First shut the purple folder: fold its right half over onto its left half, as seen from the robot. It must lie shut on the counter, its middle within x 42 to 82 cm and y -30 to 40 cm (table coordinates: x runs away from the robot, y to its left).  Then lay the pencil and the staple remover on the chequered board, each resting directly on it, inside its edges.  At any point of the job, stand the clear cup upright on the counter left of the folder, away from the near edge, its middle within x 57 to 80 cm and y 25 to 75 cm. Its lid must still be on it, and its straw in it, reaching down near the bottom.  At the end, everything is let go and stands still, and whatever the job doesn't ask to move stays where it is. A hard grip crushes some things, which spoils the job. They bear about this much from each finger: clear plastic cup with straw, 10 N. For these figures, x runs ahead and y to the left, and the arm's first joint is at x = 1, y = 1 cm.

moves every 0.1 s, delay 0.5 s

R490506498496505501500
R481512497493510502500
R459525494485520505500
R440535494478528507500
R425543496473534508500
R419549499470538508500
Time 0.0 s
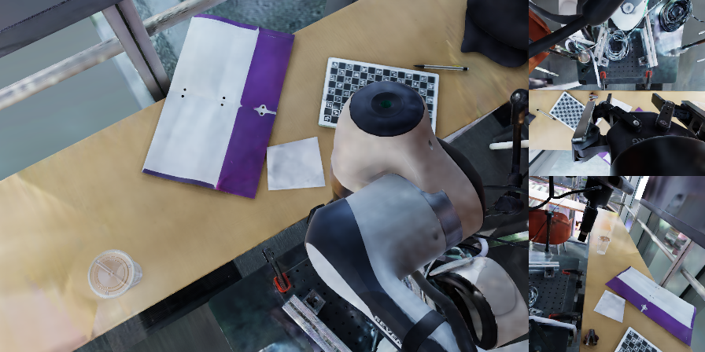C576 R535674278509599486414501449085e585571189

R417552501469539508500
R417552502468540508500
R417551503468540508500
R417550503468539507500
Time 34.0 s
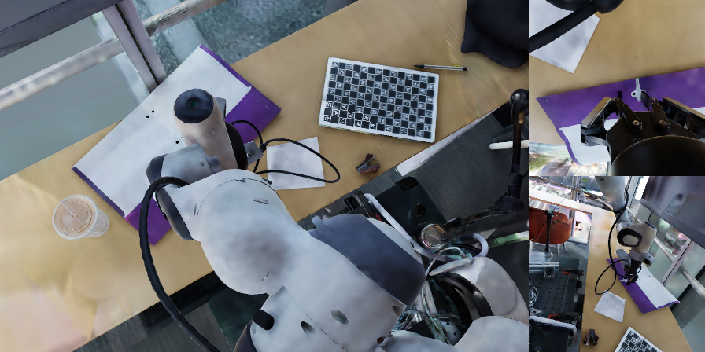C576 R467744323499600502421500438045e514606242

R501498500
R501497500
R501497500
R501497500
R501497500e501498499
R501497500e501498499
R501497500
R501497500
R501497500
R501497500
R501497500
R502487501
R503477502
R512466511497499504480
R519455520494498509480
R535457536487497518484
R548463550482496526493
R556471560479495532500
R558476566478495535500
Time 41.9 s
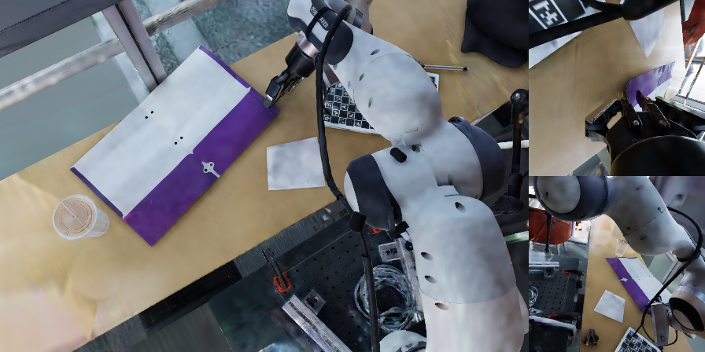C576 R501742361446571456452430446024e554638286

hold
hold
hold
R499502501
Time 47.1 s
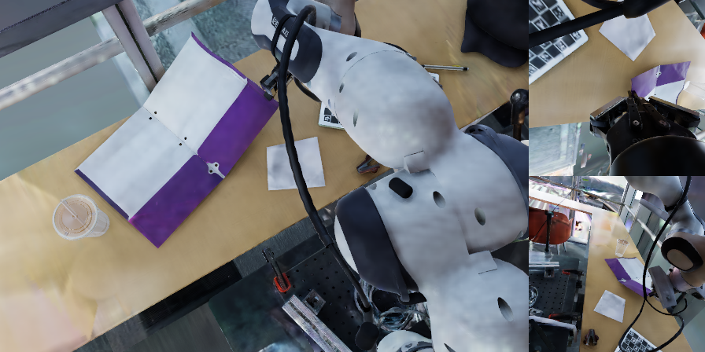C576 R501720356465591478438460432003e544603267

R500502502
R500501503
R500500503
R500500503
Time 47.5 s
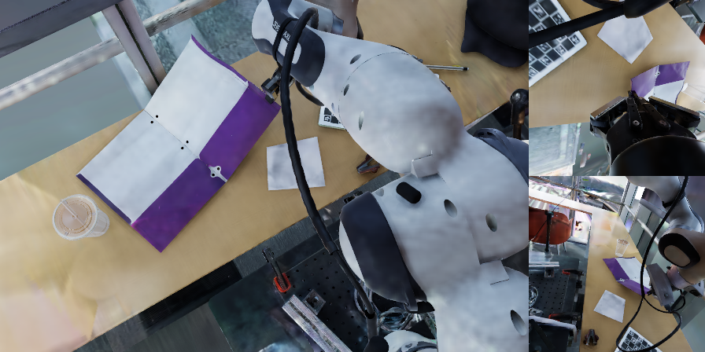C576 R502719353466591477439460432002e545600265

R500500503
R500500503
R500500503
R500500503
R500500503
R500501503
R500501502
R500501502
R499502501
R499502501
R499502500
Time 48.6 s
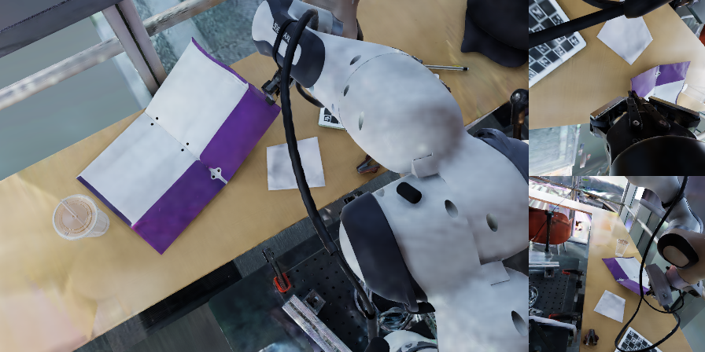C576 R502719353466591477439460432002e545600265

hold
hold
hold
hold
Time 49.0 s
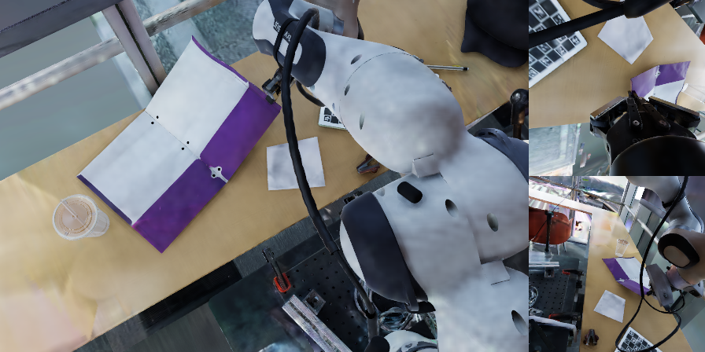C576 R502719354466591478439460432002e545600266

hold
R501488490501500498498
R503476482503500497498
R502457472508500492498
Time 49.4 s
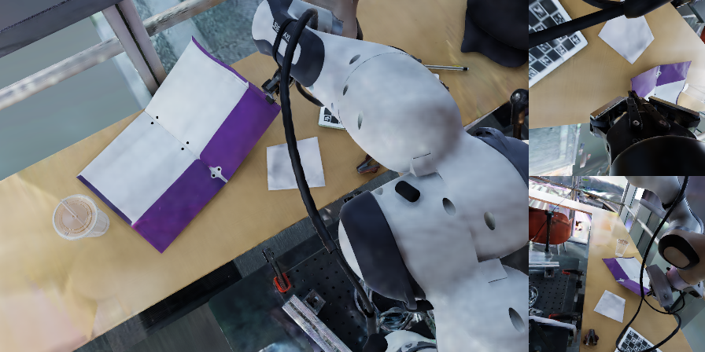C576 R502720354466591478439460432002e545600265

R501441462513500488498
R495436455518501485498
R489438449520501484498
R480447445520502485498
R474456444519502486498
R469465441518502487498
R466471439517502488498
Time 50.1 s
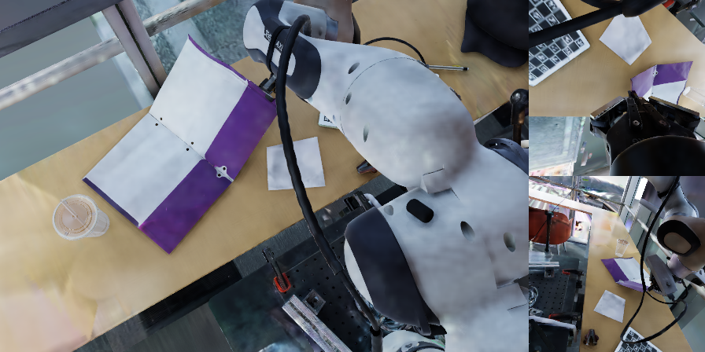C576 R501708351476596486437474426002e545592256

R464479437517502488498
R462486436517502488498
R459496440518502487540
R456503443518502486540
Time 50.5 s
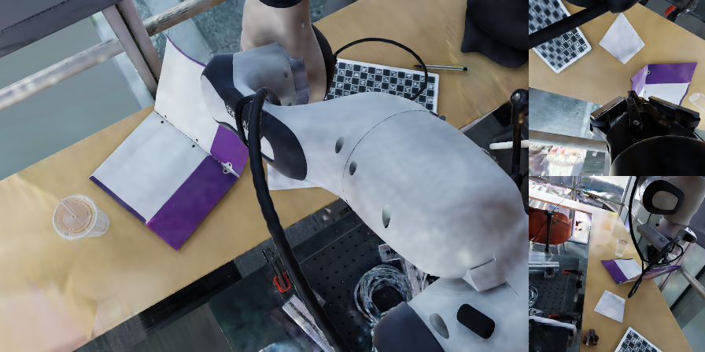C576 R491693339494600506436501423002e547580239

R457516447516503486540
R457527452515503487535
R459537456513503489526
R460544459511503490517
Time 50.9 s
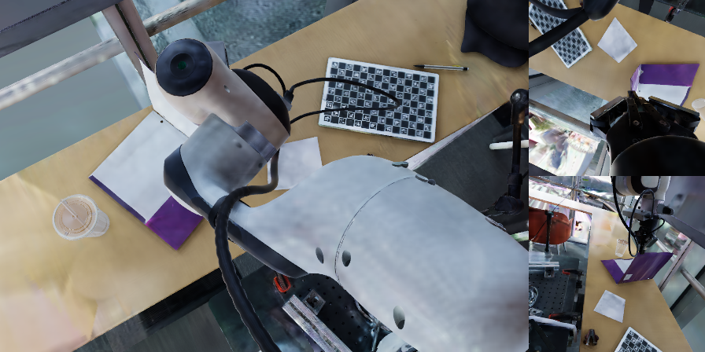C576 R476687322509596526438525426006e547576229

R463551460507503494508
R465554460504503497500
R469559463502503498500
R470562465
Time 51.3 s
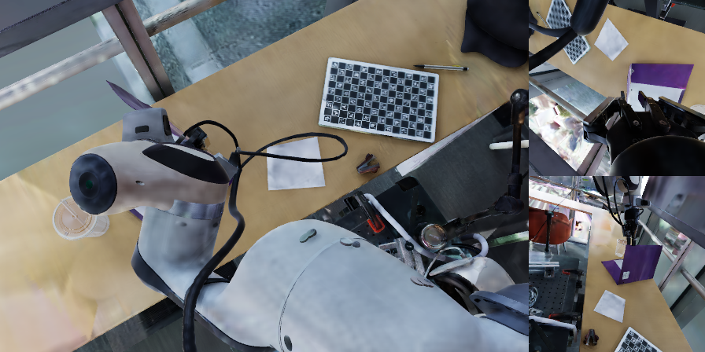C576 R462692306519589540442544431042e539578224

R473561470
R475560473e465533499
R481553479500502502500e471530500
R485546484500502503500
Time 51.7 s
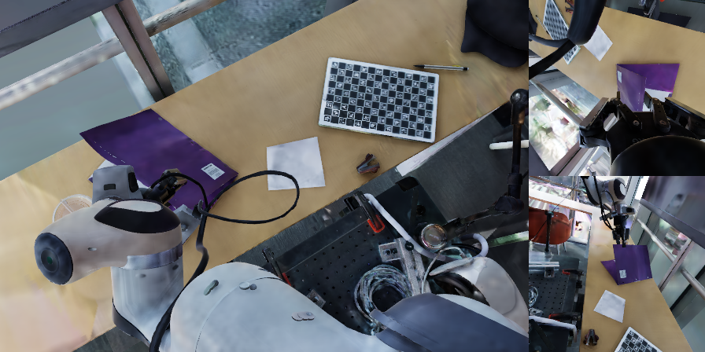C576 R451708293524586544444550434050e526586221

R489540490
R491536492
R489524487500501501500
R486514482
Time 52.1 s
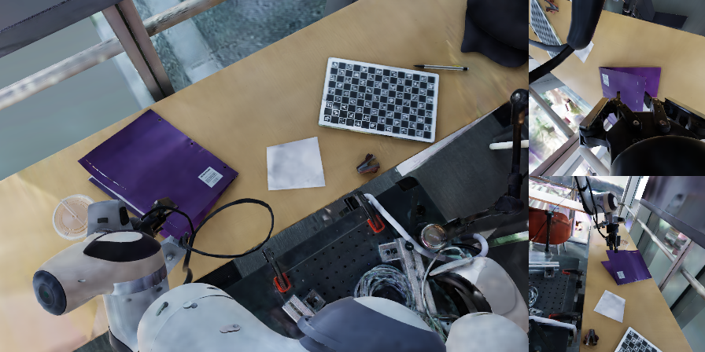C576 R445725283526586545444551435050e516594220

R485498479
R488486479500502500500
R496486486500501499500
R502490491500500498500
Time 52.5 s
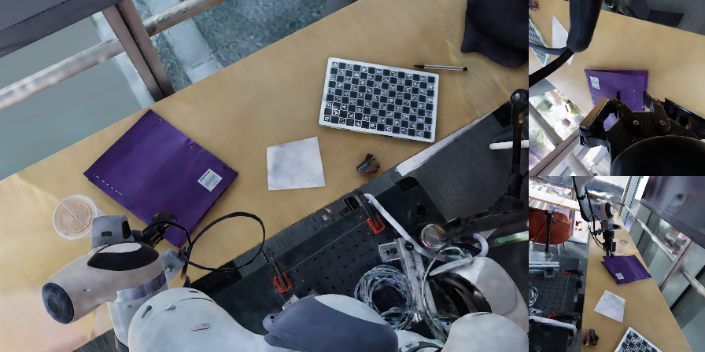C576 R442736280525586544443550435050e510601220

R507493494
R509494495
R509494495
R509494495
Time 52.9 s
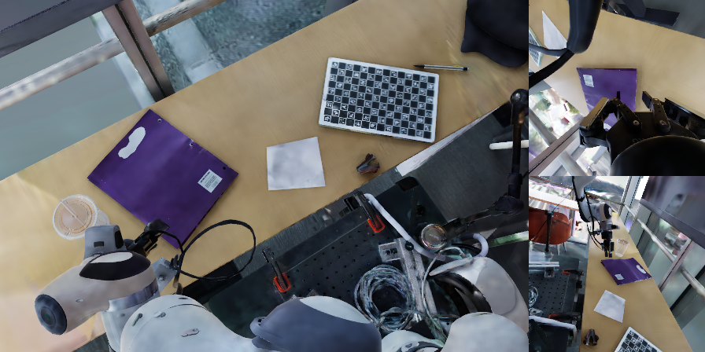C576 R436736276523586545443549434050e509603219

R509494495
R508494494
R507495495
R506496496
R505498498
